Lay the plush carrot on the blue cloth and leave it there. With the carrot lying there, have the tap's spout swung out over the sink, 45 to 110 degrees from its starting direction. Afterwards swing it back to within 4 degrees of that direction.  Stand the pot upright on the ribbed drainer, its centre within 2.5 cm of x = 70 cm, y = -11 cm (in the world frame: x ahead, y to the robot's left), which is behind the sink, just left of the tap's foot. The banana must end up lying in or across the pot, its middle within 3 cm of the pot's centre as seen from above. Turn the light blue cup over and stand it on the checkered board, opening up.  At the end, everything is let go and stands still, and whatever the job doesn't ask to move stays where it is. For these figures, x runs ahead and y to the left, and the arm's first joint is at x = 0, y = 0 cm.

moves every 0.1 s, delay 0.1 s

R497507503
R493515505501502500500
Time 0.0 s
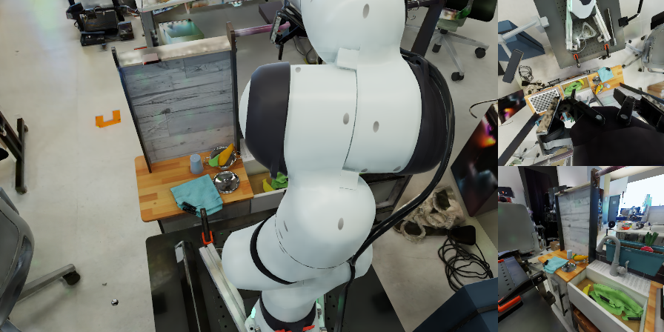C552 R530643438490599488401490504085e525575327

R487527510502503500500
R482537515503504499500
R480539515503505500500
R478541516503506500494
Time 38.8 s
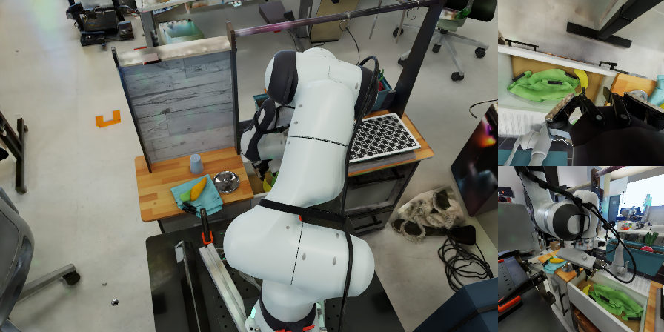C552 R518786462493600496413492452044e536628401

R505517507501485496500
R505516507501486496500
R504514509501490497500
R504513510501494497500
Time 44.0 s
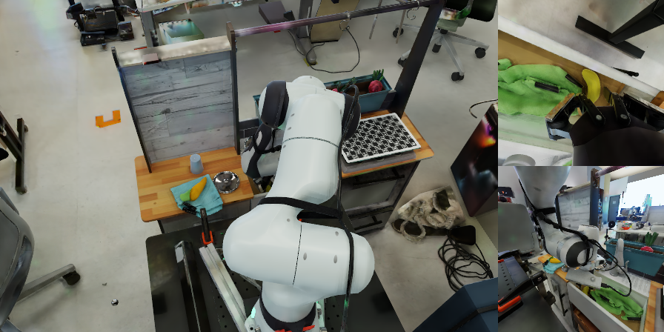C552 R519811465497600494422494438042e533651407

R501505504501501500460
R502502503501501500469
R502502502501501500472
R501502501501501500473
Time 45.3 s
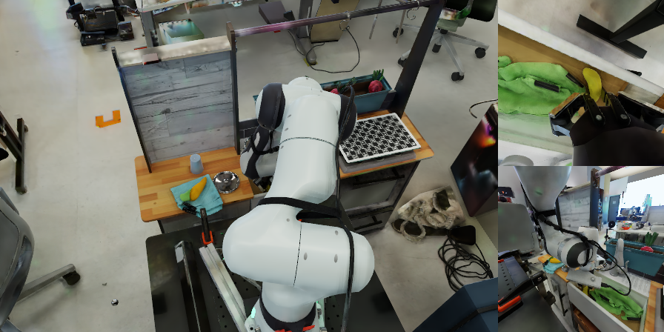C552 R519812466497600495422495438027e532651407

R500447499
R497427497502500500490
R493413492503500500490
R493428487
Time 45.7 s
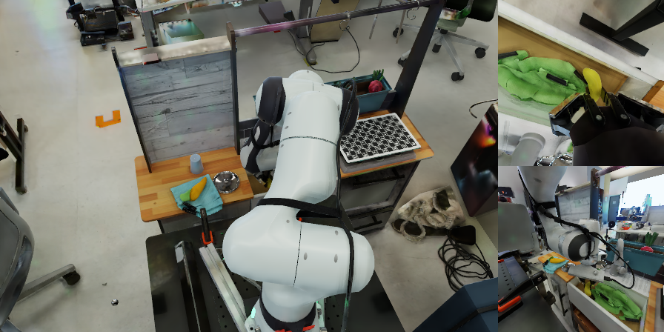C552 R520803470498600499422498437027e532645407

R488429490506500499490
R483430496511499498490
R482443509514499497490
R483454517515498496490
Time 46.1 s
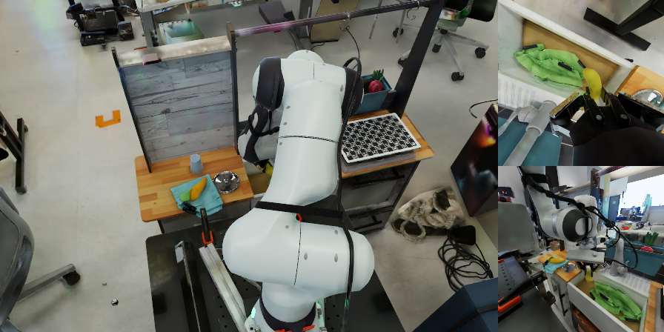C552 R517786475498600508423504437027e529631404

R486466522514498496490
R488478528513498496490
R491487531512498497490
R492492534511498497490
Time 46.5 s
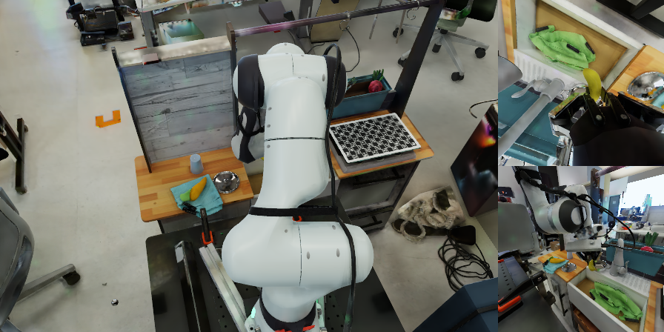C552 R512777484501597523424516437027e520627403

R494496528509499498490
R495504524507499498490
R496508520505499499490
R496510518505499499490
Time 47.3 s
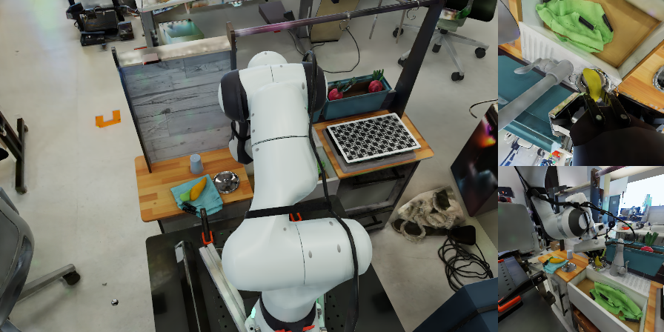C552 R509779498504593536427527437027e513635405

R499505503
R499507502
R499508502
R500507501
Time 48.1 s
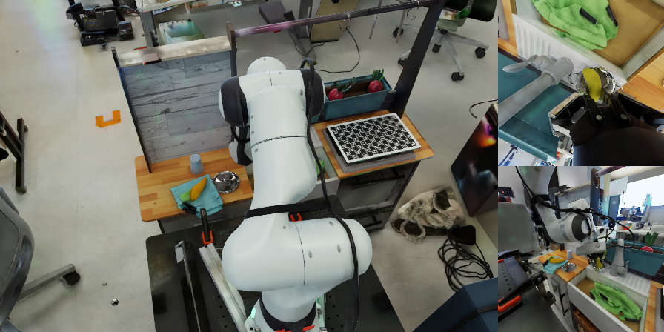C552 R508782500504593537427528437027e513640406

R500498497
R500498497
R500498497
R501498497
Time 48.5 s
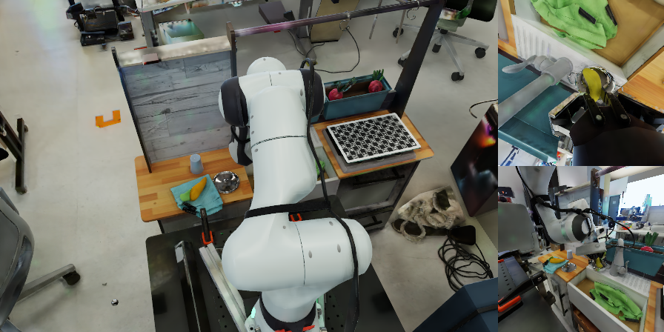C552 R508782501504593537427528438027e513640406

R502498497
R502498498
R502498498
R501498498
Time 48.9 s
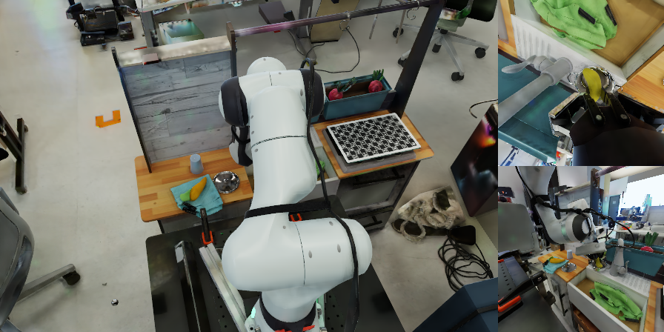C552 R508783500504593537427528438027e513640406

R501498498
R500498498
R500498498
R500498497
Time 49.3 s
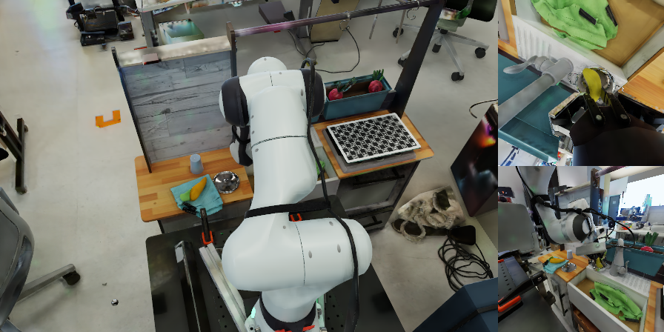C552 R509782501504593537427528438027e513640406

R499499497
R499499497
R499500498
hold
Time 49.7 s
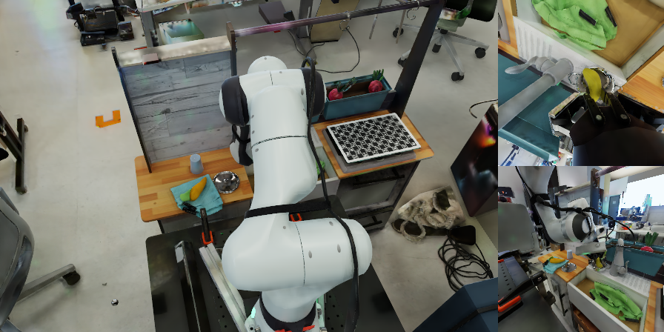C552 R509782500504593537427528438027e513639406

hold
hold
hold
hold
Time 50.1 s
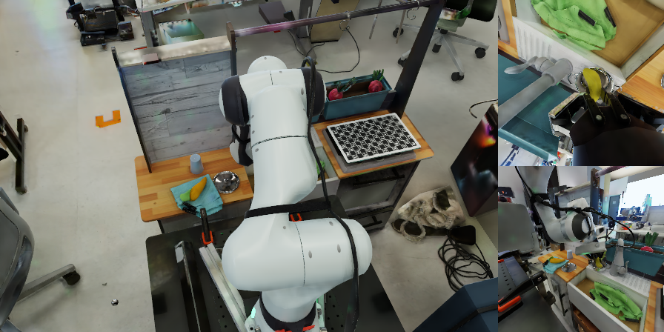C552 R508782500504593537426527438027e513639406

hold
hold
R501500501501500499514
R501500501501500499513
R500500501501500500513
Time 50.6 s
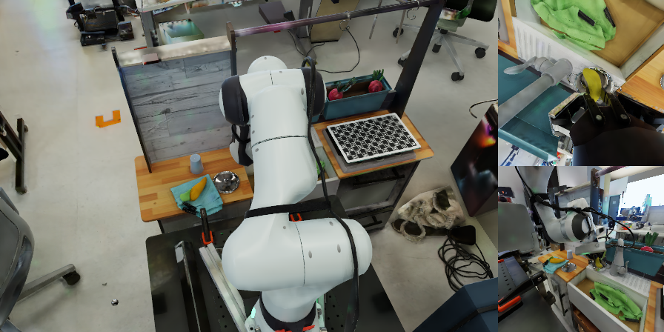C552 R508782500504593537426527438030e513639406

R500500501501500500506
hold
hold
hold
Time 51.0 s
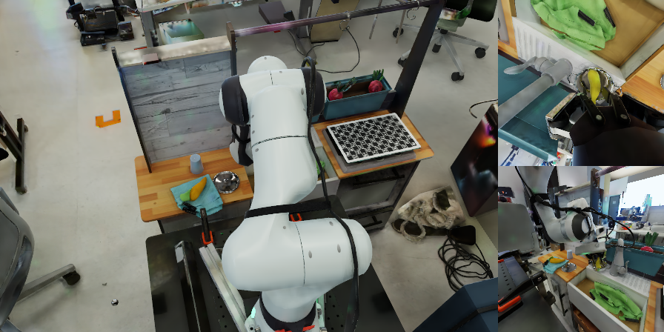C552 R508782500504593537426527438040e513639406

hold
hold
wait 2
R499492497
R499484493
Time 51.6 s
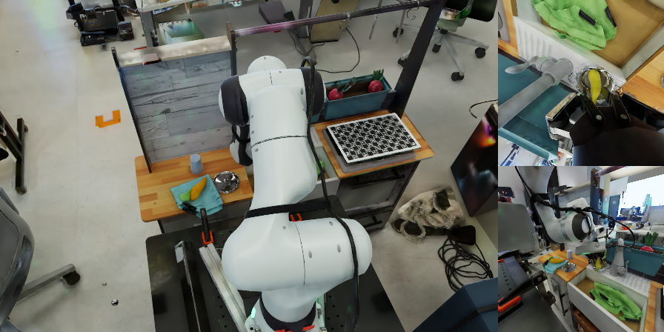C552 R509782500504593537427528438040e513639406

R501466485499497499500
R504449478498494498500
R509433472497487497488
R514424467496481496488
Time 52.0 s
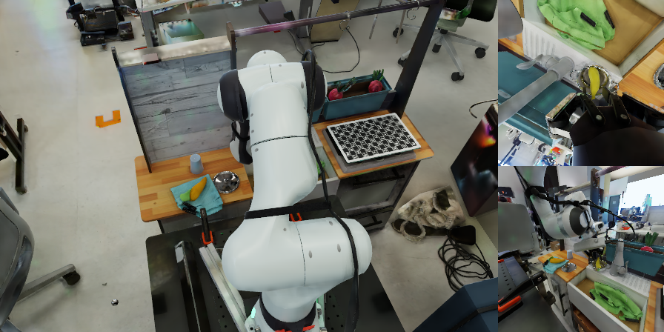C552 R508774498503592538429529436038e514632404

R523422464495478495482
R531423462494476495491
R541427464493475494484
R547432467493474494492
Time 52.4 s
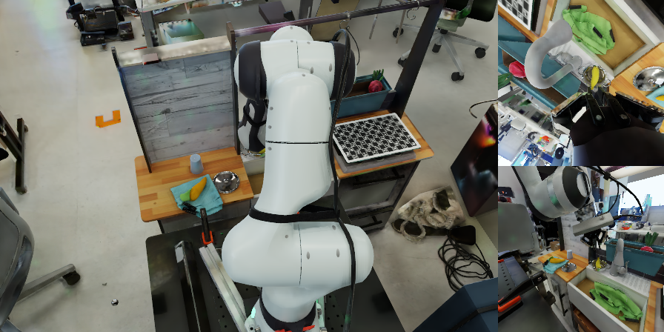C552 R514754492499593537443530424018e524614395

R553437473494474494486
R556442477495473494493
R553455489495475494492
R548466500496477495500
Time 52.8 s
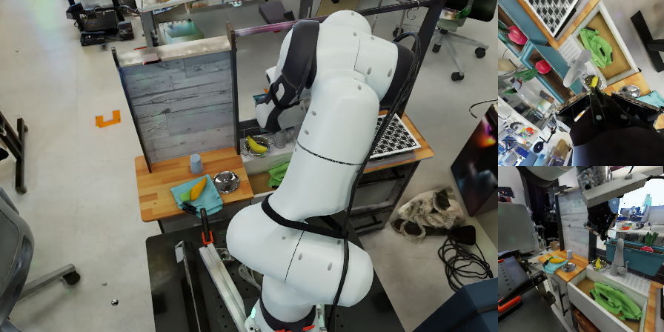C552 R529736485497595532464529411003e542601382

R536478507496482497500
R530487519497484498500
R530492529497484499500
R523495530498487500500
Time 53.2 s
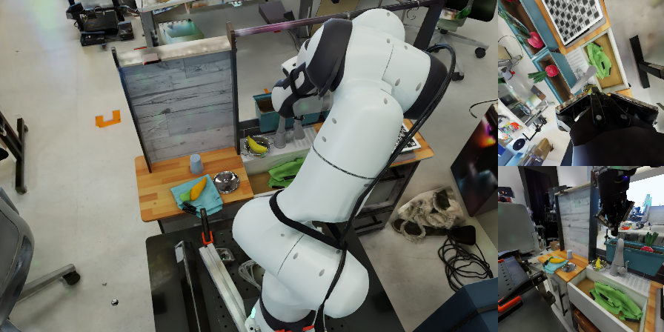C552 R542730485497596528482527405000e550599376

R527499536498487501500
R530502539498486501500
R526502535498489502500
R521511534498487502500
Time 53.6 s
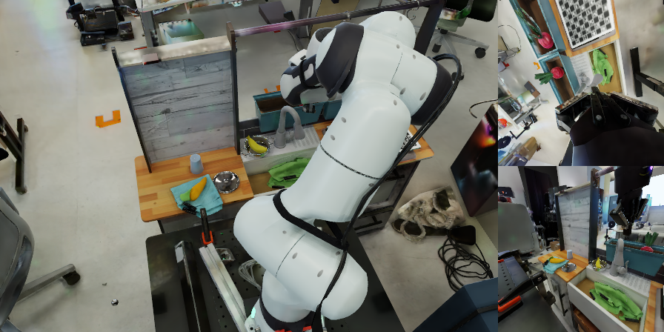C552 R550729491497597525495525403000e554603378

R516521533498485501500
R507530529497484501500
R501537525498485500500
R494538518498485500500
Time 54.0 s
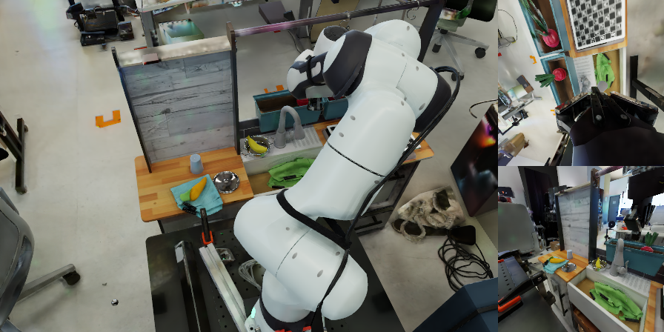C552 R553735497495597522508523403000e558611382

R490537511498484498500
R486524499498484498500
R483512490498485497500
R479502484499485497500
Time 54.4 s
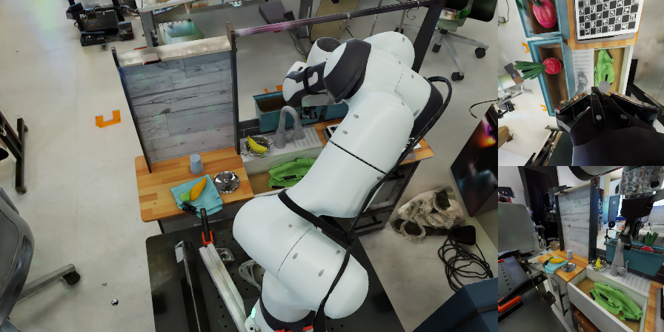C552 R548745496492598519522520404000e560617387

R474497480499485497500
R468493481499487497500
R465490484500488497500
R463489492501491498500
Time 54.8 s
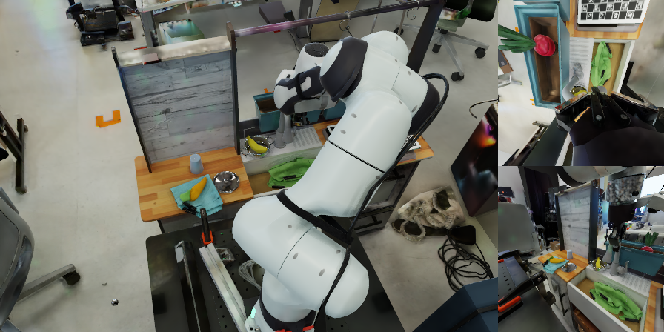C552 R539748491492599515534517407000e558616387

R464489498501495498500
R476489502502498499500
R481490507
R485492510
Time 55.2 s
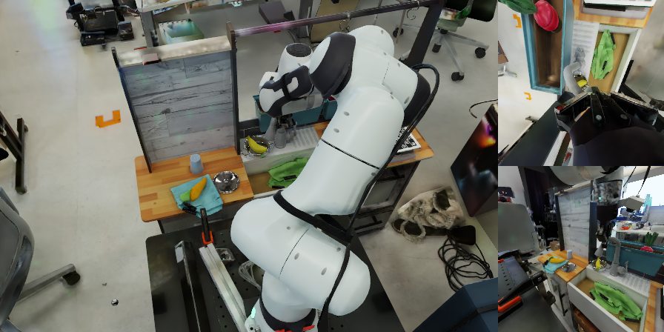C552 R527747489492599514540516410000e553614388

R491493510
R492493512
R494494514
R495494516
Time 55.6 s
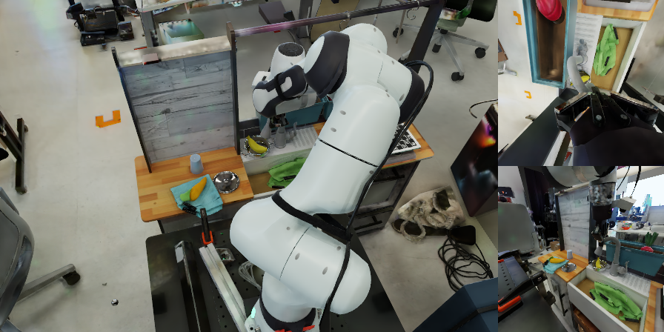C552 R521747489491599514540516410000e551614389

R499494516
R500495517
R500496517
R500496517
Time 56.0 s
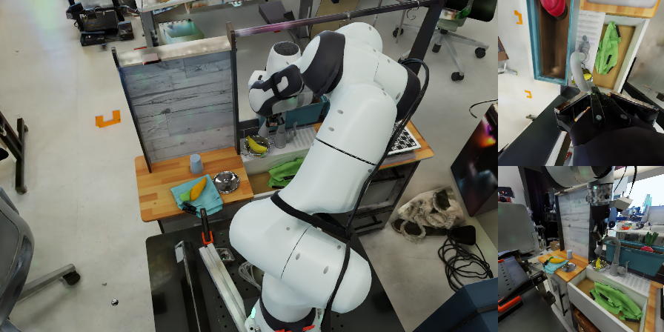C552 R519747490492599514541516410000e549614390

R499497517
R498497518
R500498517
R502499516
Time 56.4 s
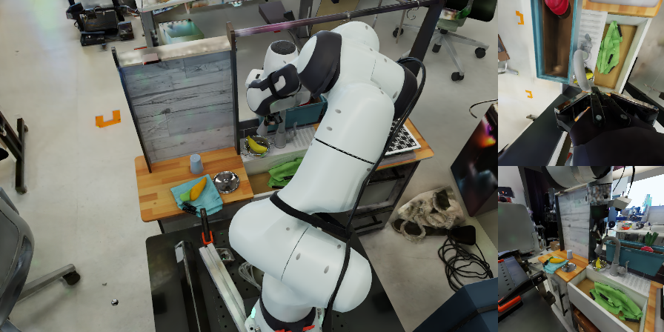C552 R517746491492599515541517410000e548614391

R504499514
R505500513
R506500513
R505500513
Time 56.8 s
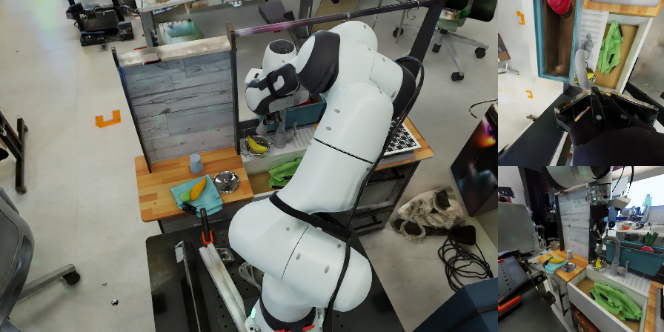C552 R517746492492599515541517410000e548614391

R505500511
R503501508
R501501504
hold
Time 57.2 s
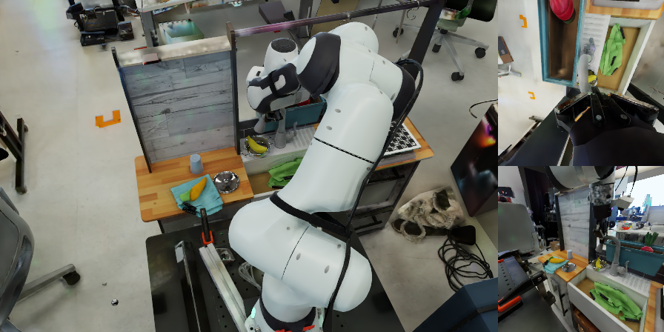C552 R518746495493598516539518410000e548616392

hold
R499499498
R499498498
R500498498
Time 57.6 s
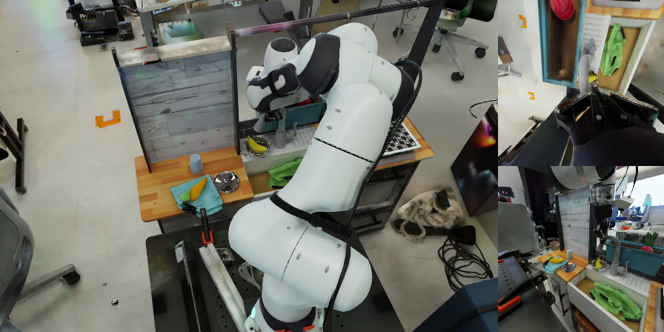C552 R518746495493598516539518410000e548617392

R500498498
R500498498
R500498498
R500498498
R500498498
R500498498
R500498498
R500498498
R501498498
R501499498
R501499498
R501499498
R501499498
R501500498
R500500498
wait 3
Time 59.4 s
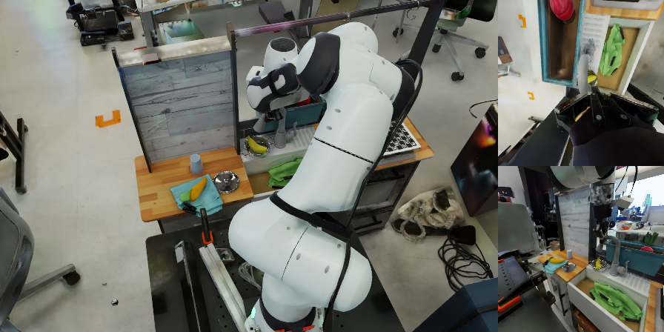C552 R518746495493599516540517410000e548616392

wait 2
R500499493
R501498484
R495498472499502502500
R488497463499504505500
R486497467500504505500
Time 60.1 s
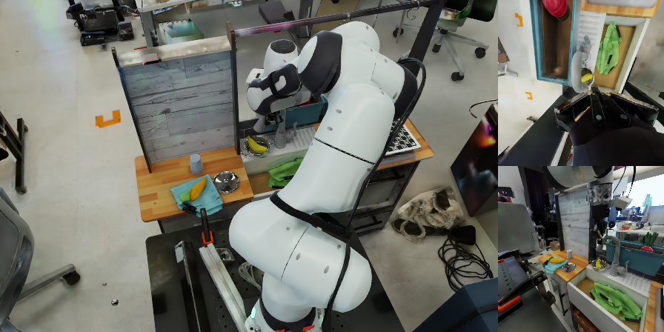C552 R518746490493599514539516409000e549614390

R476499472500507509500
R466501478499509513500
R466501485499510513500
R461504488499511515514
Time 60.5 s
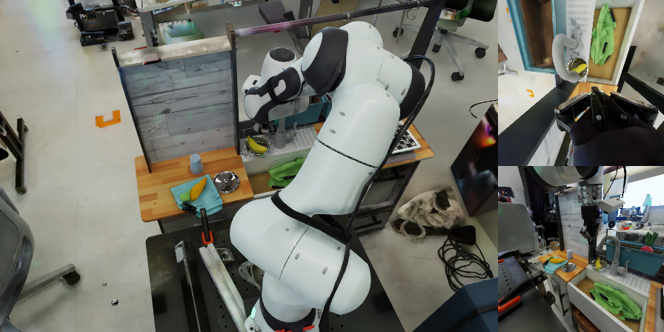C552 R511747481486598512532516407000e550611387

R459506490498512516506
R463507493499511515500
R459511494498512516505
R456515495498513517511
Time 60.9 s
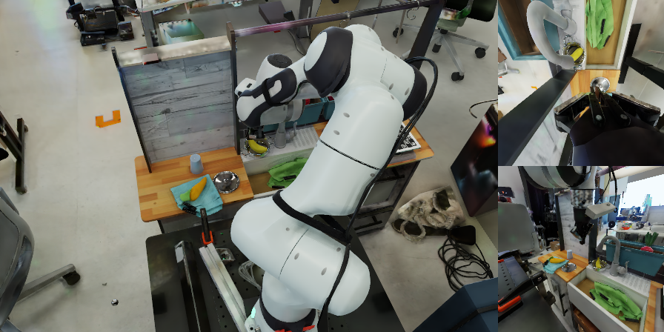C552 R500747475476597511521516404007e551611387

R460514497499512516507
R458516498499512517511
R456516498498513518511
R461514499498512516511
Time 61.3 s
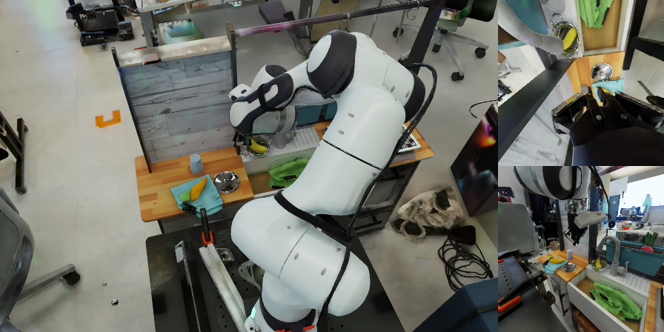C552 R489750471465593511509515401021e552615389

R459517500498513518514
R458519500498514519511
R465517502499513516508
R466524505498514517511
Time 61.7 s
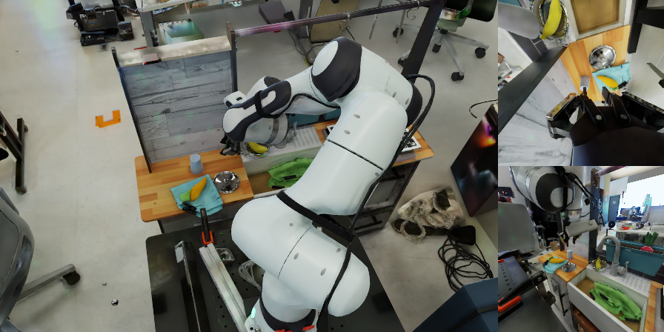C552 R478754469454588512497512401039e555622392

R468527509497514518511
R473524511498512516507
R478526516498512515510
R483526519499511513510
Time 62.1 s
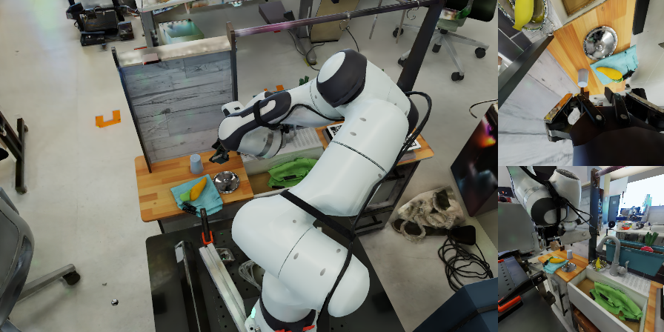C552 R470759467444582514486507401050e558631395

R486526520499511512510
R488524519500510511500
R489522518500508510500
R492518516501506507500
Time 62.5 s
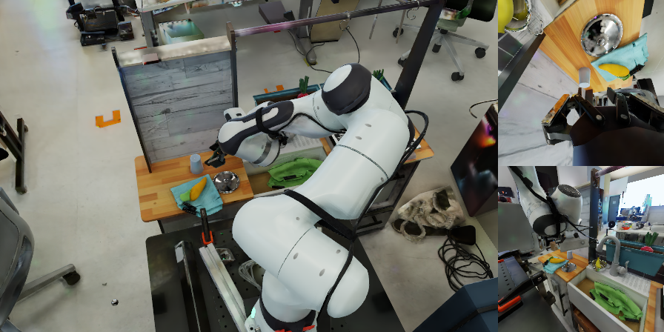C552 R466765469437576517477502403060e561642396

R494516515501505506504
R496516515501505505500
R496516514501505505500
R496518514501505505500
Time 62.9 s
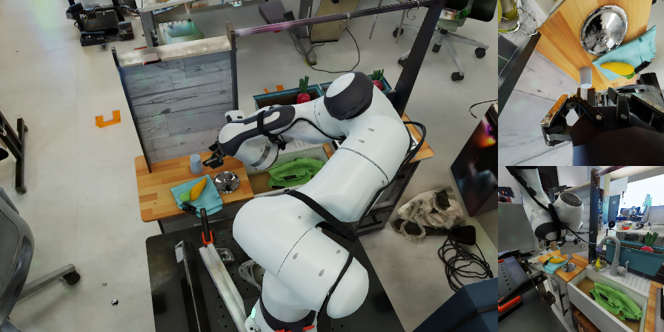C552 R465767470435574518474500404064e563647396

R496518513501505505500
R497516512502504504500
R498514510502503503500
R499512509502502503500
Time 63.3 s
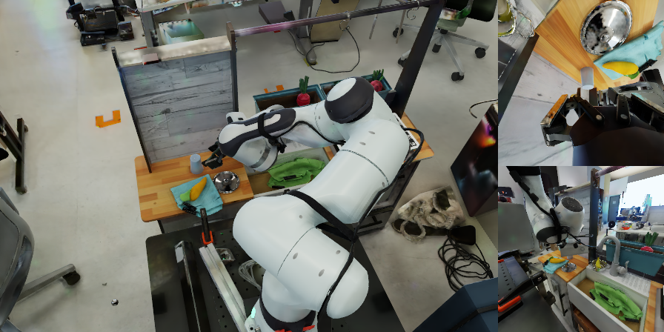C552 R464768471434572519471498404064e563651396

R500511509503502502500
R500510508503501502500
R500511508503501501500
R500510506
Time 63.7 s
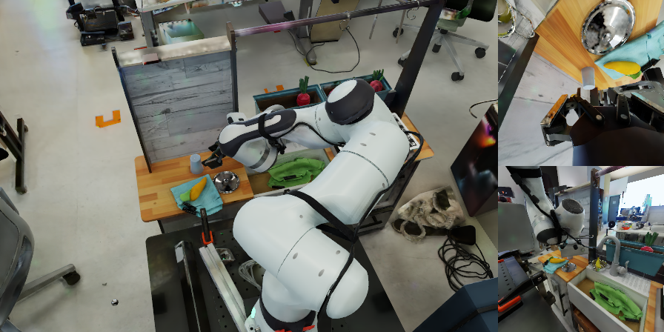C552 R464769472433572520470499405064e563652396

R499508505
R499505503
R499502501
hold
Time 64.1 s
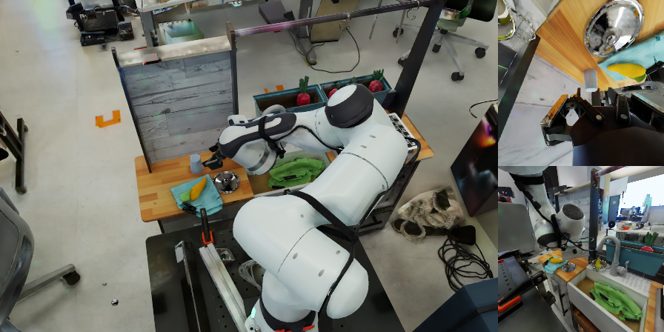C552 R464772474432570522469500405064e564656396

hold
hold
hold
hold
hold
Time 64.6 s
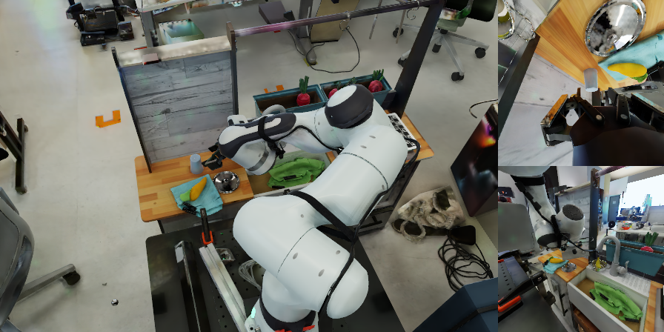C552 R463772474432570522469500405064e563656396

hold
R502499500
R503500500
R503500499
R502500499
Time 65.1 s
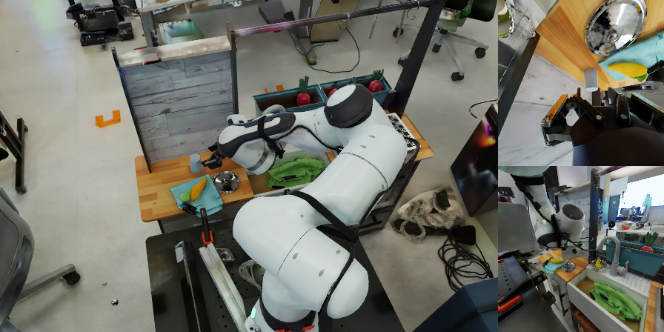C552 R463771474432570522469500405064e563656397

R501501498
R501502497
R501502497
R501502497
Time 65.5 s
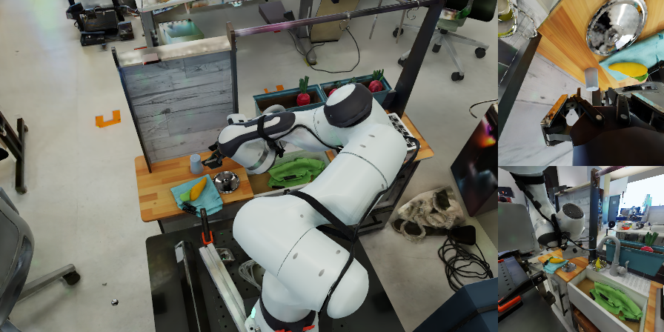C552 R463771474433571522470501405064e563655397

R501501498
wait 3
R494504500
R489509502
R479519505
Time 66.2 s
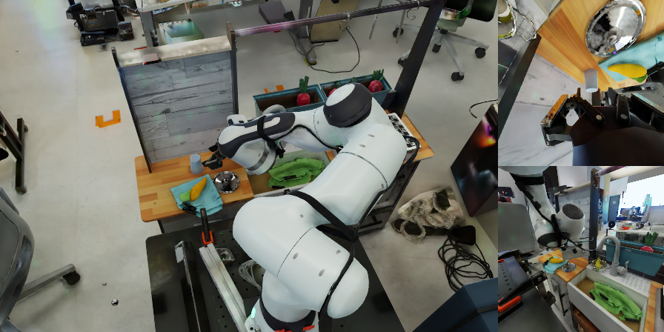C552 R463772474433571522470500405064e562656397

R471528510
R474526512
R472529515
R474531516501503503500
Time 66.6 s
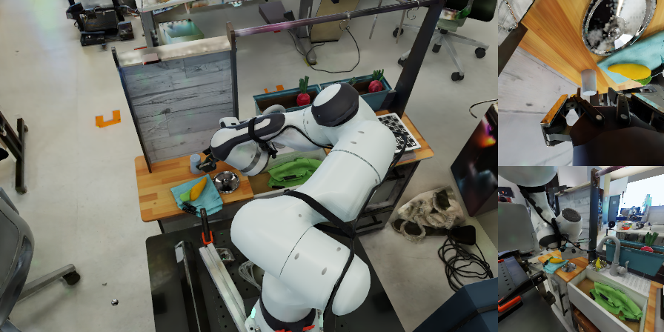C552 R457776473434572519472500404064e557658400

R479529516501503503500
R483526514501503503500
R488521511501503502500
R493516509501503502500
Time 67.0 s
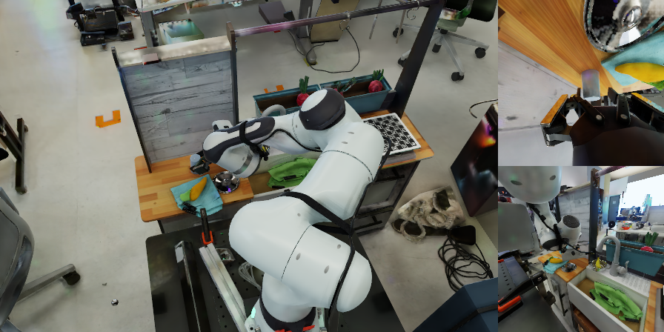C552 R451782476433572519472500404064e552663402

R496512508501503502500
R498509507501503502500
R499508506501503502500
R499508505501502502500
